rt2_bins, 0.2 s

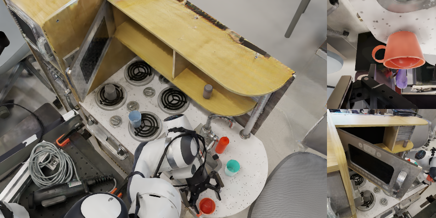R 501 -338 47, -18 -70 -69, 97 -25 0, 85. Camera 236 -397 1149, 33 35 -88, 72 -69 0

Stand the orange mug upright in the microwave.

0 128 127 127 128 128 128 10
